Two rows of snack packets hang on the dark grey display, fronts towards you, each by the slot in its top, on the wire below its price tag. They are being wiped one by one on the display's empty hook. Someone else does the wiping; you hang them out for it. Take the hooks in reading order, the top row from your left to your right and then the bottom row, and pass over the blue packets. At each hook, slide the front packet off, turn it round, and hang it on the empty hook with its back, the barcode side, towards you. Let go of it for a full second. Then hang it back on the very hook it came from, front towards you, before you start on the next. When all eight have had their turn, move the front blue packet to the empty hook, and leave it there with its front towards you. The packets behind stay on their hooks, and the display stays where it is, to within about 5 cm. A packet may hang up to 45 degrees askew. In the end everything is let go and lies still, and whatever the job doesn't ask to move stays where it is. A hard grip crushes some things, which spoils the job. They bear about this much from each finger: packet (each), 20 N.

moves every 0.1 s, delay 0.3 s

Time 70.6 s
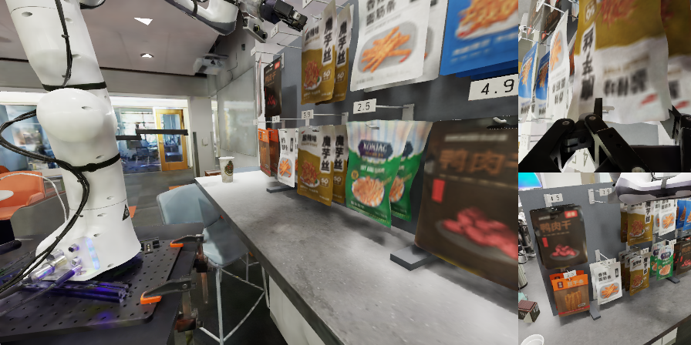C512 R544427433574554459548500588059e410417379

R491525490495504492500
R494530492495503491500
R497532493494502490500
R499535494494500489500
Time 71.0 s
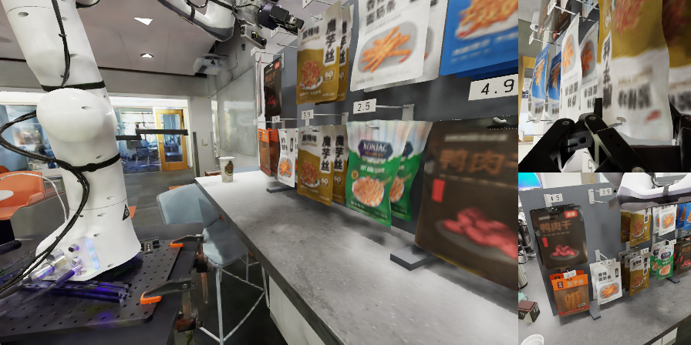C512 R541431431573550454553501585059e408417379

R501537496494499488500
R502537498494498488500
R501534499495498489500
R501525500496497491500
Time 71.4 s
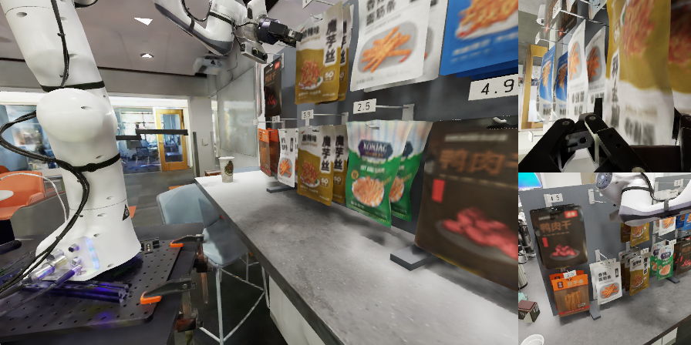C512 R541440429574543448556502583059e407417378

R502520501497497492500
R503517502497497493500
R503516502498497494500
R503514504498497495500
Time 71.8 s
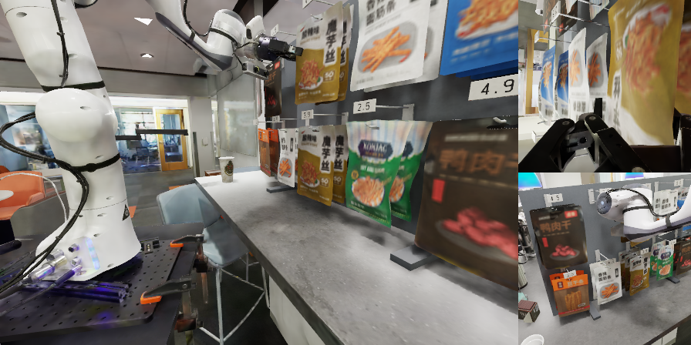C512 R541450428577533446557501582059e407417379

R504513504498496495500
R504512505498496495500
R504513504498497495500
R504514505498497495500
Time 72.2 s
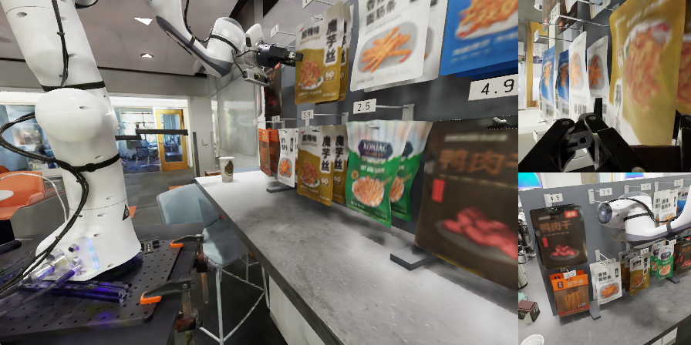C512 R541453428578530445557501582059e407417379

R504513505499497495500
R503509504499497496500
R502506504499497497500
R502504503499497497500
